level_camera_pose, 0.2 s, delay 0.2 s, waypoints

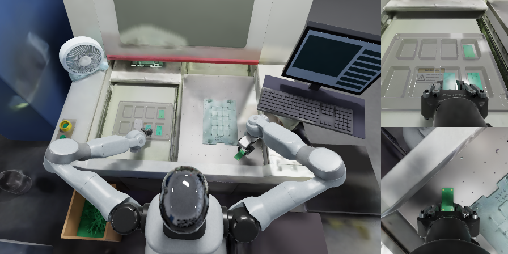R 298 1231 498, -5 100 -4, -71 -1 71, 33. L -258 1284 675, 3 79 62, 100 0 -5, 38. Camera 1301, 1 88 47, 100 -1 0
R574808374495600496429499571033 L436821419503579562600500495038

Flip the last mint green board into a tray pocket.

R574799374495600496429500570000 L435809417504579561600499495038
